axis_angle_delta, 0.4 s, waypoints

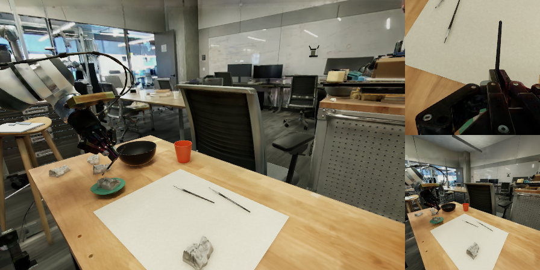R 474 119 139, 24 -66 -71, -95 -33 -1, 4. Camera 240 -468 387, 70 64 -31, 67 -74 -2

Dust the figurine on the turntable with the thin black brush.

position: -0.2 0.6 -1.5; rotation: 0.71 0.60 0.37 1.9; gripper: 0.0
